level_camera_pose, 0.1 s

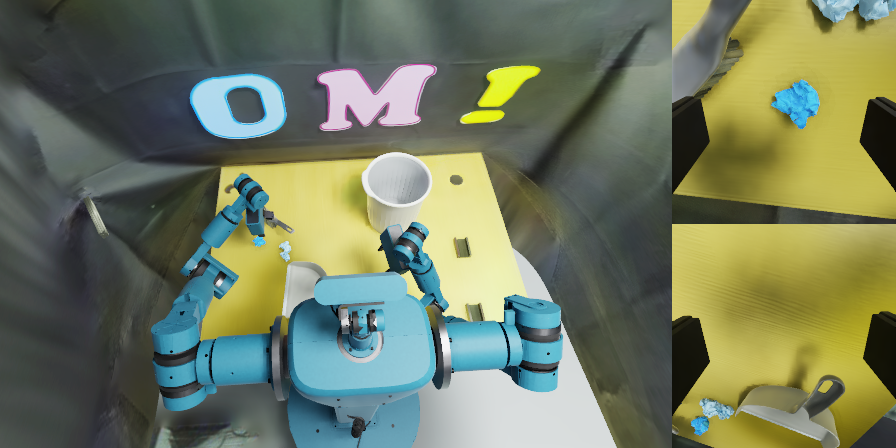R 139 1203 576, -20 96 18, 26 23 -94, 72. L -302 1229 736, -1 100 10, 8 10 -99, 72. Camera 1359, -2 86 51, 100 2 0
R535801394480596518526523406072 L424807434499600510508510401072

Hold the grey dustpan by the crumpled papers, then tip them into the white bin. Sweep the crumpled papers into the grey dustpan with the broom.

R522798390478597513515516403072 L431805438496599510480509402072
